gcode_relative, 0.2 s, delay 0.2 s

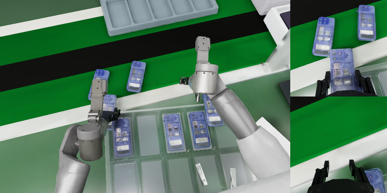R 511 -171 55, 41 -14 -90, -33 -94 -1, 45. L 478 143 59, 61 -19 -77, -27 -96 1, 55. Camera 132 96 886, 40 -10 -91, -25 -97 0

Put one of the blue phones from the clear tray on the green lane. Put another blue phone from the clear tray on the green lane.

T1 G91 G1 X-0.5 Y-0.1 Z8.3 A0.0 B0.1 C-0.1 S66.6
T2 G91 G1 X7.5 Y6.7 Z0.9 A-0.1 B0.1 C-0.1 S44.6
